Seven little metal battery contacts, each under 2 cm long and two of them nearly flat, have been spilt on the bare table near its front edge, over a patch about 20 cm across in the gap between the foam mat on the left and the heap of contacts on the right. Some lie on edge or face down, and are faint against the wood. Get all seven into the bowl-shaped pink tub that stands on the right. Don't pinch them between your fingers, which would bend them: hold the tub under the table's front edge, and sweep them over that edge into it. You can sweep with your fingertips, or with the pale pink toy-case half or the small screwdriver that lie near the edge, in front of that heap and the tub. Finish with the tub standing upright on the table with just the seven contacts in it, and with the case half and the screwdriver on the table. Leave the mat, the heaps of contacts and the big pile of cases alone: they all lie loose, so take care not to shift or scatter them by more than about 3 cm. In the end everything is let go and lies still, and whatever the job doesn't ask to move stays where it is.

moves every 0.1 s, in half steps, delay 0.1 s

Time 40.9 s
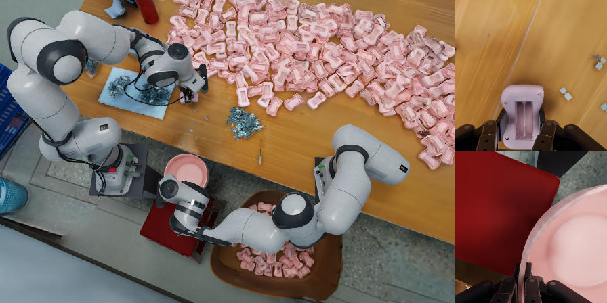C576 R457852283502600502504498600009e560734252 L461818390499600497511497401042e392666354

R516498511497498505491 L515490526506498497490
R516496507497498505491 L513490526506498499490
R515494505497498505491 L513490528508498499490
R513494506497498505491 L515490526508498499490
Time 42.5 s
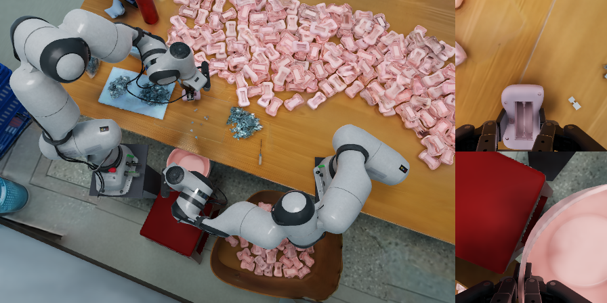C576 R460852291500600500500500600009e560732252 L464818393501600499512499401042e393667356

R506500491 L494498501
R503500495 L494498499
L496498499
L496498499
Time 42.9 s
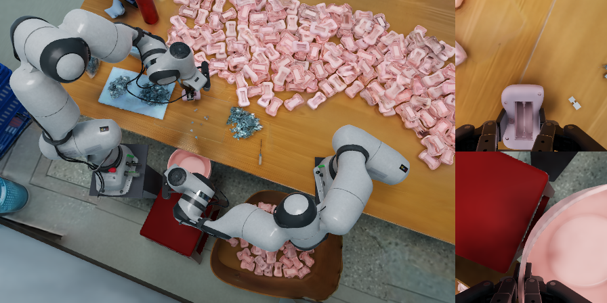C576 R461851290500600500500500600009e561731251 L464818393501600499512499401042e393667356

L496498499
L496498499
L496498499
L496498499
L496498499
L496500499
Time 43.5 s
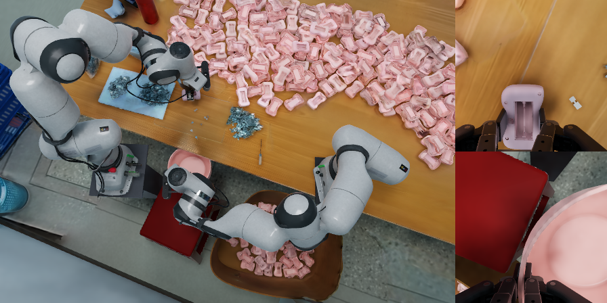C576 R461851290500600500500500600009e561731251 L464818393500600500512500401042e393667356

L497500496
hold
hold
hold
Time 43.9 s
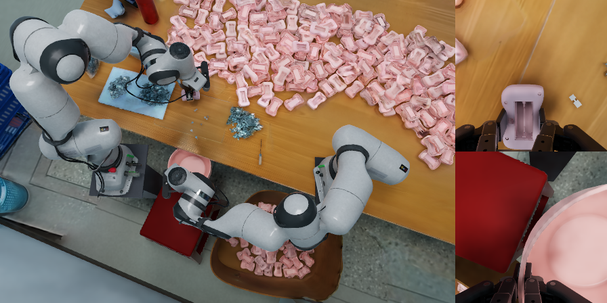C576 R461851290500600500500500600009e561731251 L463818393500600500512500401042e393667355

hold
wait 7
L500510500
L502520498
L501522496500502498514
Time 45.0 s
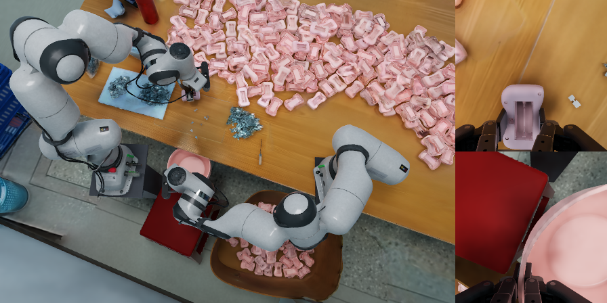C576 R461851290499600500500500600009e560731251 L463818393500600500513500401042e393667355

L503522493500504498506
L507516484498504498507
L510512478
L512508467497504496500
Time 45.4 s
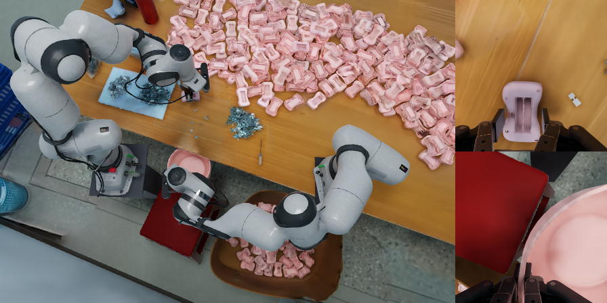C576 R461851290499600500500500600009e560731251 L462819392499600500512501401048e394667355

L514506457499504496500
L514504446499506496500
L512502443499506496500
L508500444
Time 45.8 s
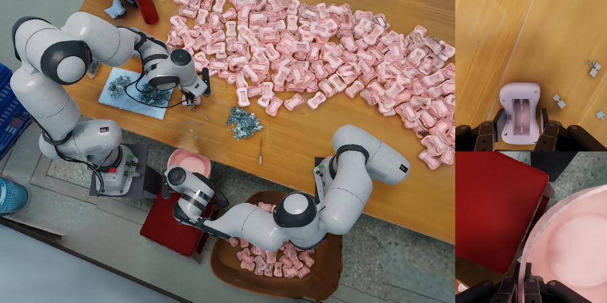C576 R461851290500600500500500600009e560731251 L464820385500600499509499400048e394667354

L506498446502504498500
L504498444502504500500
L506498444
L506496444502504498500
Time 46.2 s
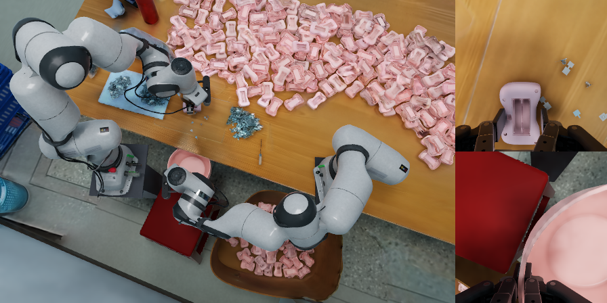C576 R461851290500600499500501600009e560731251 L464820376499600500506500400049e396665350

L507496442
L507496442500504498500
L506496444
L506496446502504498500
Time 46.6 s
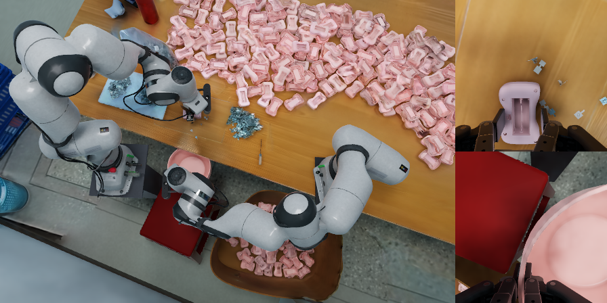C576 R461851290500600499500501600009e560731251 L465820367499600499504499400049e398663345

L507498448
L507498448501504496500
L507496450501504496500
L507496448501504496500
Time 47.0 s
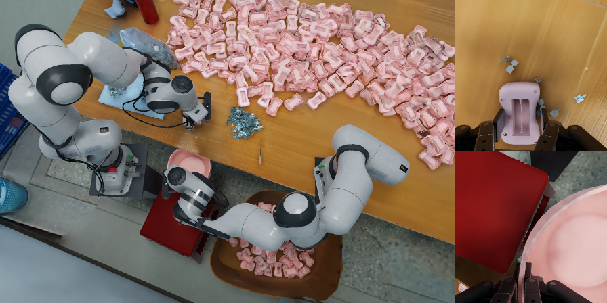C576 R461851290500600499500501600009e560731251 L465820360499600499502499400049e399662341

L505496450501506496500
L506496454501506496500
L506496456501508496500
L506496458501510496500
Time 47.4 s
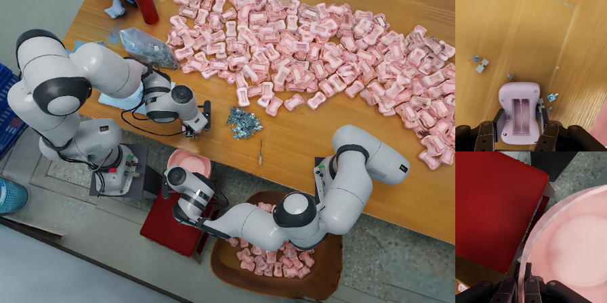C576 R461851290500600499500501600009e560731251 L464820351498600499501499400049e400661335

L508496458501510496500
L509496460501510494500
L512496457501510494500
L516494452499514492500
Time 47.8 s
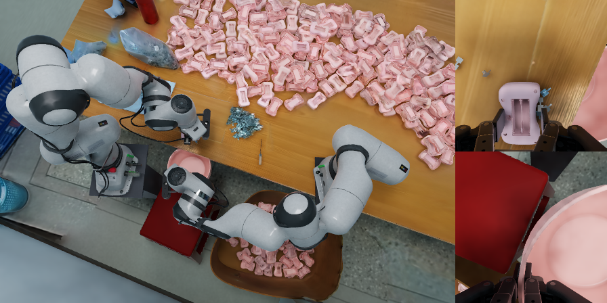C576 R461852290500600500500500600009e560731251 L462821344496600500497500400049e401660330

L519492450499520492500
L526490465498516490500
L530488464496516489500
L532488466496516489500
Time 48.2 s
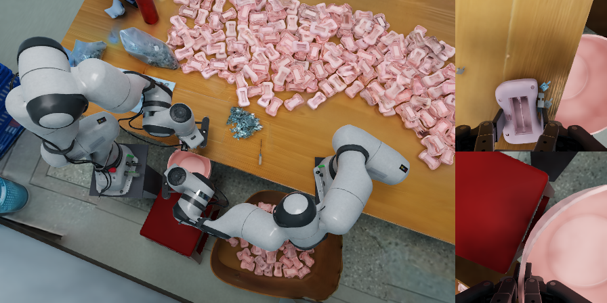C576 R461852290500600500500500600009e560731251 L460822339495600502489501401049e401660329

L534488463495516487500
L535486469495512487500
L535486469494510487500
L535486471494510489500
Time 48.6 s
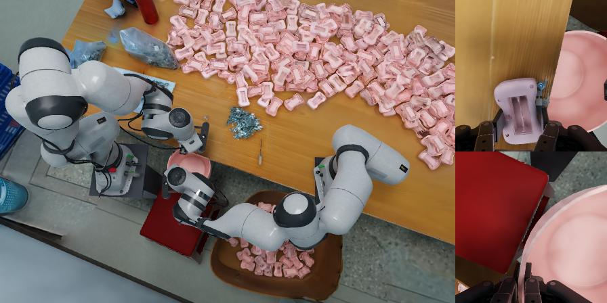C576 R461852290500600500500500600009e560731251 L460822336495600502484501401049e401660329

L535486469494510489500
L537486467494512489500
L536486463494514489500
L537486467494512489500
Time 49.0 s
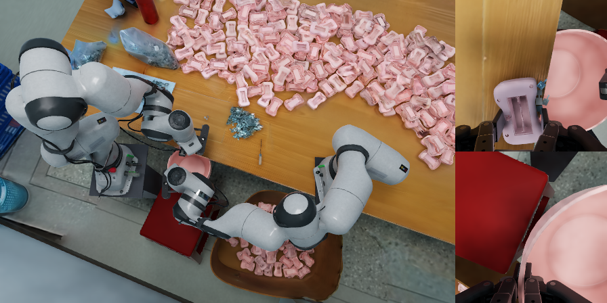C576 R461851290500600500500500600009e560731251 L460822334495600502481501402049e401660328

L536486473494510487500
L537486479494508487500e489502528
L537486481494508489500
L537484483494506489500
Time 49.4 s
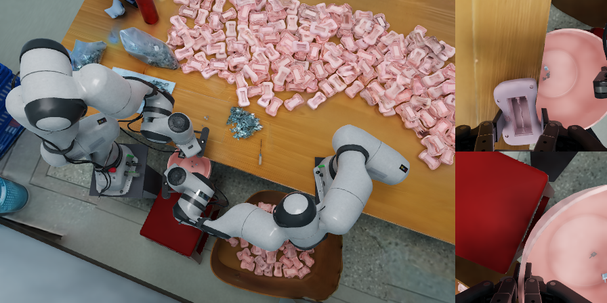C576 R461851290500600500500500600009e560731251 L460823333495600503478502402049e401660328

L537484483494504489500
L534484486494502489500
L526488489495500493500
L517492493495500497500
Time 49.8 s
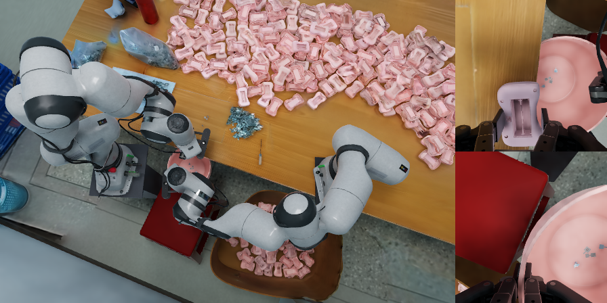C576 R461852290500600500500500600009e560731251 L463821331500600501477501403049e401660330

L507496497
L502498500
L497500505
L495502505
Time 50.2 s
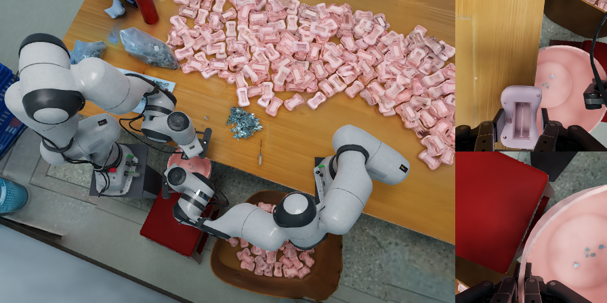C576 R461852290500600500500500600009e560731251 L465820330501600499477499403049e400660332

L497502505
L497502505
L499500504
L499500504
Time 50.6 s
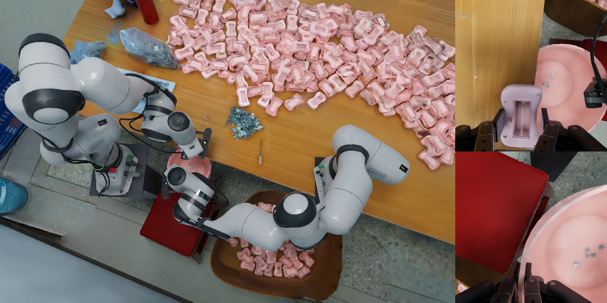C576 R461851290500600500500500600009e560731251 L464821330500600499477499403049e400660332

hold
hold
hold
L499500504
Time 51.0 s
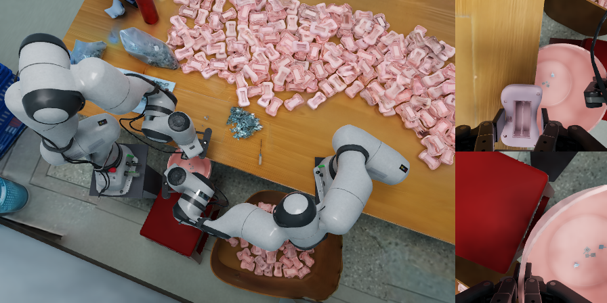C576 R461852290500600500500500600009e560731251 L464821330500600499477499403049e400660332

L499502504
L499502506
L499502504
L499502504
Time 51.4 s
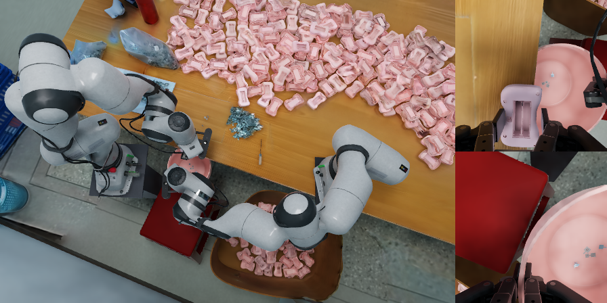C576 R461852290500600500500500600009e560731251 L464821330500600499476499403049e400660332

L497504505
L493508505
L493508505502498500460
L494506503500498498460
L498506498500498498460
L499506496500498498460
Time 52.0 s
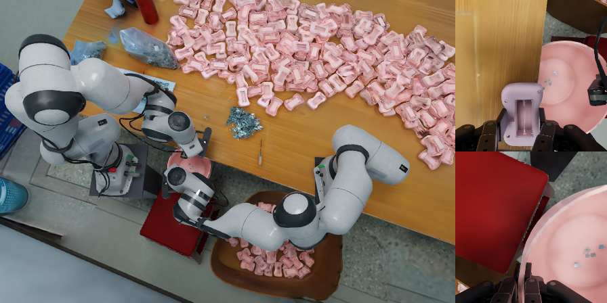C576 R461852290500600500500500600009e560731251 L464821331499600500476500403042e400660331

L499502496500498498460
L500500498500498498460
L507462515
L512426530500500498490
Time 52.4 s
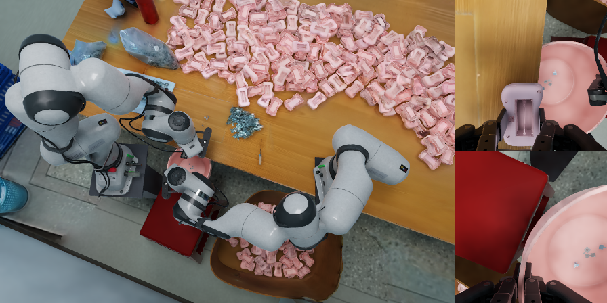C576 R461852290500600500500500600009e560731251 L464821332499600501475501403042e398660333

L526426554e382516611
L547432569490496492490
L556452571488496490490
L539474544489500494490
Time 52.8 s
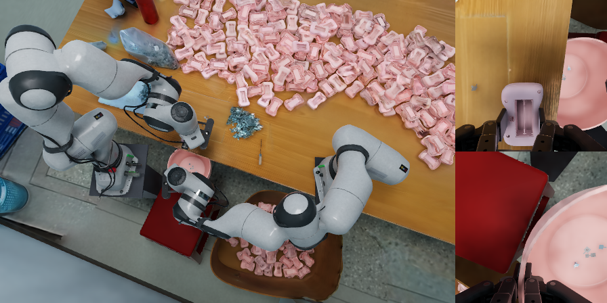C576 R461852290500600500500500600009e560731251 L467813344499600503475502403042e390661341

L535488544493504497490
L537492546496504499490
L543494557496504501490
L537496544
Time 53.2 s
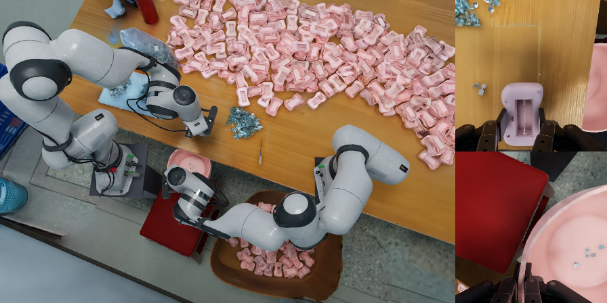C576 R461852290500600500500500600009e560731251 L471811353501600501472501404042e389662346

L536496552496502503490
L537498558498502502490
L541498570498504502490
L532498551
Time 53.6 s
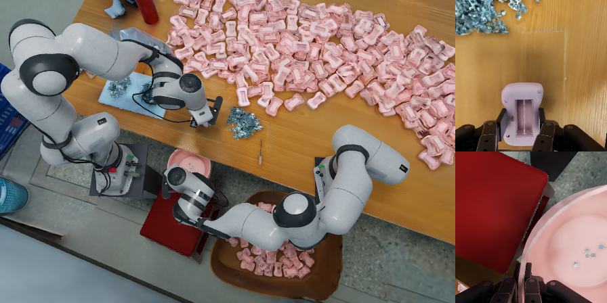C576 R461852290500600500500500600009e560731251 L476811364501600501470502405042e392664348

L533498549
L533502549494502503490
L537504556492502501490
L532508539490502502490
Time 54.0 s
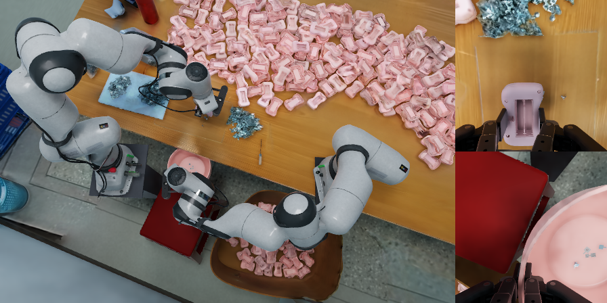C576 R461851290500600500500500600009e560731251 L481809376501600505469505405042e395665351

L531520533490504500490
L525530524490504500490
L524536520490504502490
L521536514488504502490
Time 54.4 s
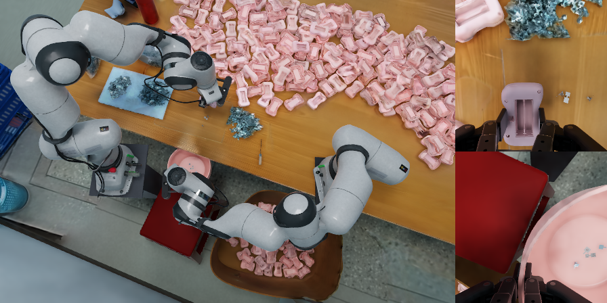C576 R461851290500600500500500600009e560731251 L485809385501600504468505405042e395669358

L518532507490504502490
L513536495490502502490
L508538488492502501490
L503542481493502503490
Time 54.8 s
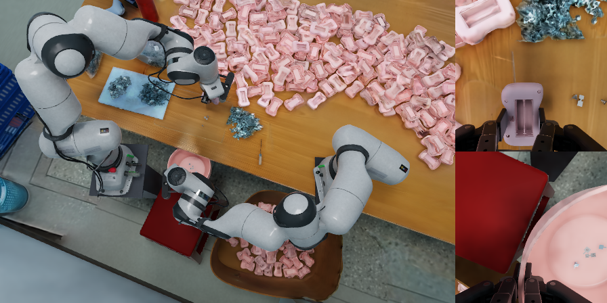C576 R461851290500600500500500600009e560731251 L486811388502600503467503406042e396672362

L502542479493500503490
L504542479493500503490
L504542479494498501490
L504538479494498501490e517522525
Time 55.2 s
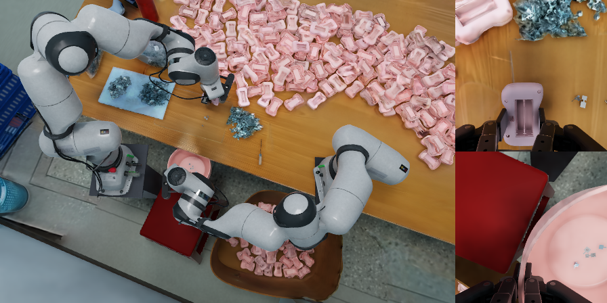C576 R461851290500600500500500600009e560731251 L486814388501600503465503406042e397673364

L504532479494496501490
L506526479494496501490
L506522479494496501490
L504522479494496501490
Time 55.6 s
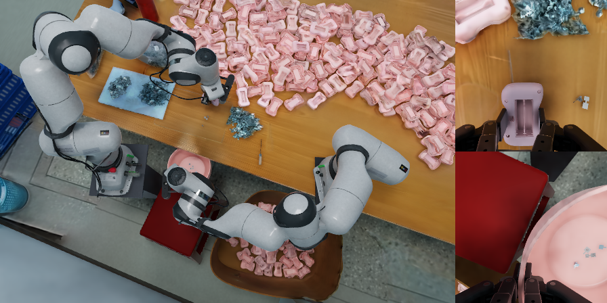C576 R461851290500600500500500600009e560731251 L486815388501600502465503406042e398674365

L502522477494496501490
L502522479494496501490
L503516485
L503510493
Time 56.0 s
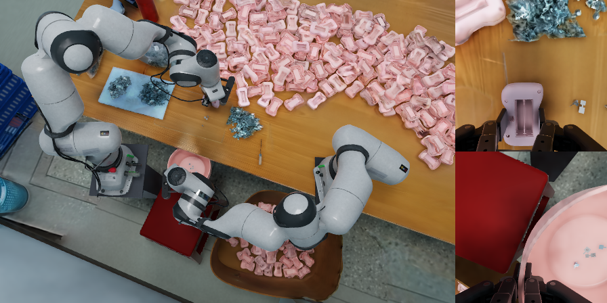C576 R461851290500600500500500600009e560731251 L487818385500600500466500406042e399675366

hold
L501498504
L499496504
L498496502
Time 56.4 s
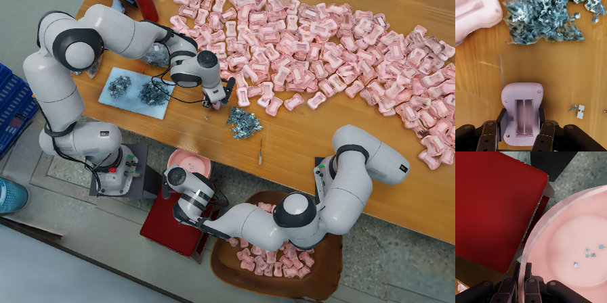C576 R461851290500600500500500600009e560731251 L487818385501600499467499406042e399676368

L496496501
L496496501
L496496501
L496496501
L496496501
L496496501
L496496501
L496496501
L496496501
L496496501
L498496500
hold
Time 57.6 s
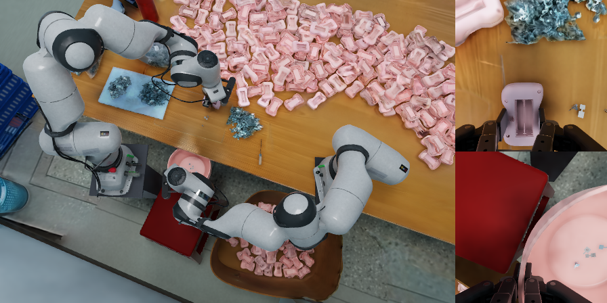C576 R461851290500600500500500600009e560731251 L487818385500600500466500406042e399676368

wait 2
L497502496
L497502496
L497512494
L497524493
L496524491500498498514
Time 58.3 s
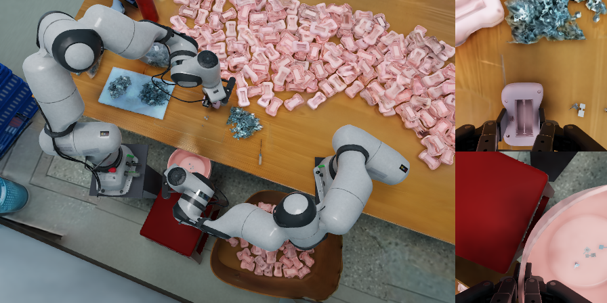C576 R461851290500600500500500600009e560731251 L486818385499600500467500406042e399676367

L499522492500498498507
L501516486497500496507
L505510481
L501506471
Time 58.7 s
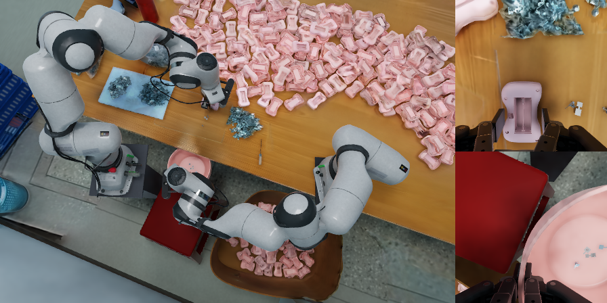C576 R461851290500600500500500600009e560731251 L485820384499600500467500406048e399676367

L497504464
L494502454
L489498451
L484498448
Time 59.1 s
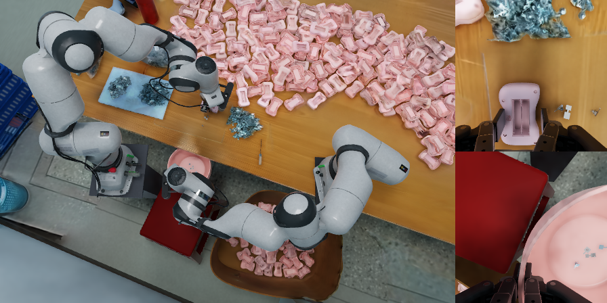C576 R461851290500600500500500600009e560731251 L484820378499600499467499406049e399675366

L483498450
L483498452
L483498452
L483498452e504476458
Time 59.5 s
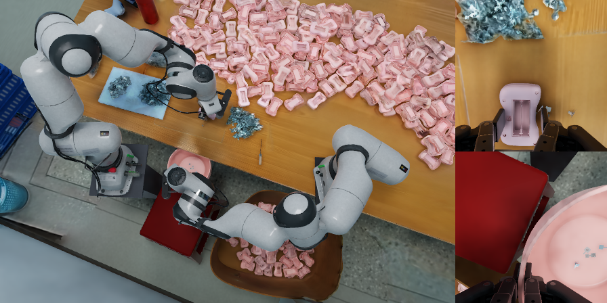C576 R461851290500600500500500600009e560731251 L482820371499600499466499406049e399672362

L483496450e504476458
L483496450
L482496446
L484496446
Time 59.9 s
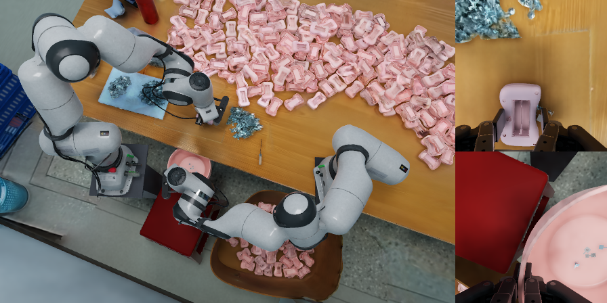C576 R461851290500600500500500600009e560731251 L479820364499600501465500406049e400670358

L484496446
L484496446
L486496448
L486496448
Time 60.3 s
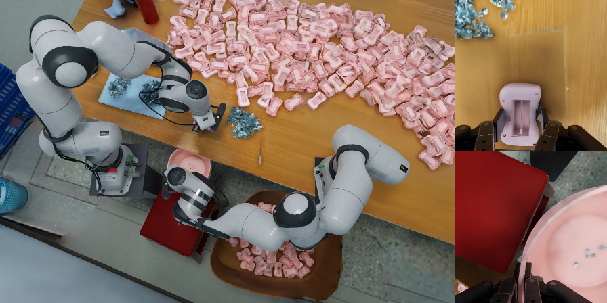C576 R461851290500600500500500600009e560731251 L476820357499600500465500406049e400668354

L486496448
L488496447
L489496449
L489496451
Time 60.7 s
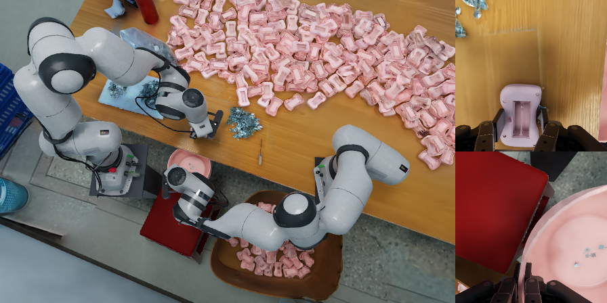C576 R461851290500600500500500600009e560731251 L473821349499600500465499406049e400666350

L491494453
L493494452499496496500
L496492454501496496500
L498492456501496494500
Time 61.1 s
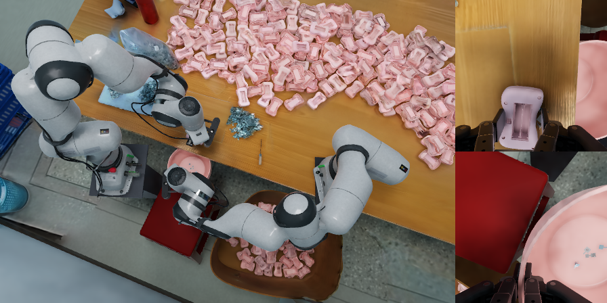C576 R461851290500600500500500600009e560731251 L470821342498600500466499406049e400664345

L500492455501496494500
L501494459501496494500
L504496465499496494500
L509496470499498494500
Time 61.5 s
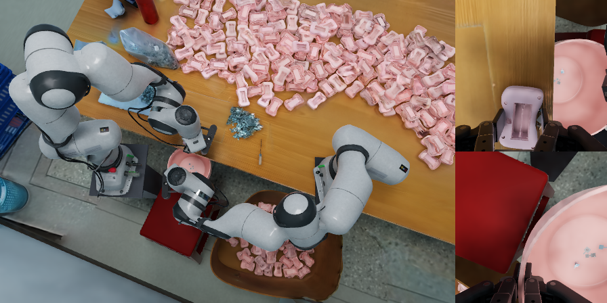C576 R461851290500600500500500600009e560731251 L467821335497600501466500406049e400662340

L514494479499498492500
L517494481497496493500
L517494481497496493500
L516496479497496493500
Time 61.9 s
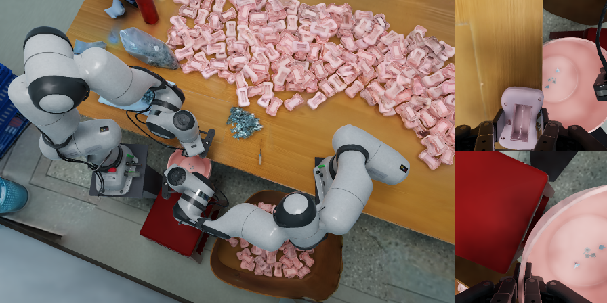C576 R461851290500600500500500600009e560731251 L466821333497600501466500406049e401662338

L516496475497496493500
L513496473497496493500
L516496477497498494500
L519494484499498492500
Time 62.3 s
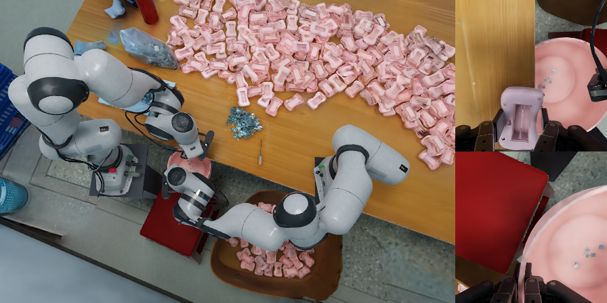C576 R461851290500600500500500600009e560731251 L464822330497600501466500406049e401662338

L525492491499498492500
L527492493499498492500e502500498
L528490495499496492500e500500500
L528490495497498493500
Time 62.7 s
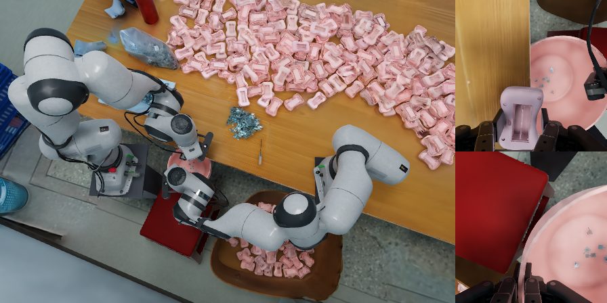C576 R461851290500600500500500600009e560731251 L464822330497600501466500406049e401662337

L526492495497498493500
L520494498
L514494499
L508496501
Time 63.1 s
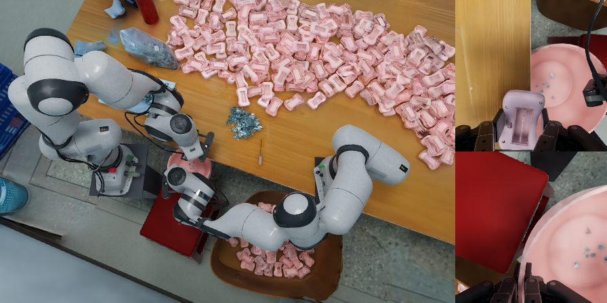C576 R461851290500600500500500600009e560731251 L467821329501600500467500406049e401662337

L504498501
hold
hold
hold
